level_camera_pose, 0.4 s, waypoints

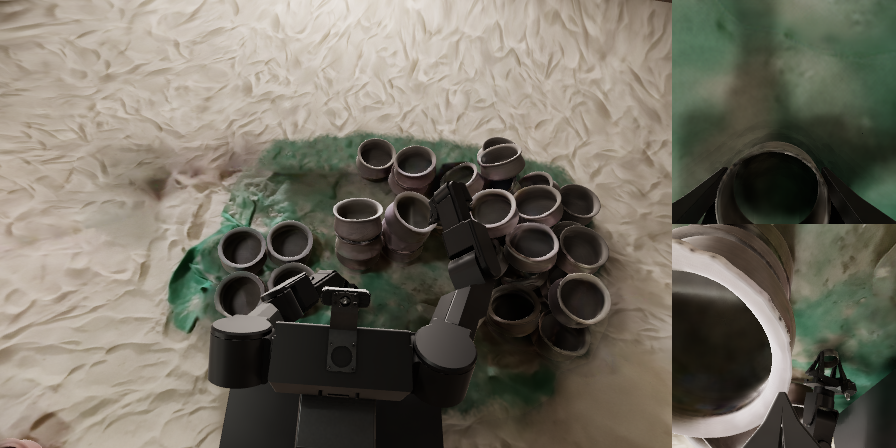R 358 1175 717, -30 95 -2, 26 7 -96, 0. L 101 1480 527, 42 90 -10, -24 0 -97, 56. Camera 1498, 2 86 52, 100 -2 0
R590794429470595498526507404000 L525870382542590490476500403056

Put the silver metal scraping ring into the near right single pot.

R590794429470595498526507404041 L525864382542590490477500403045
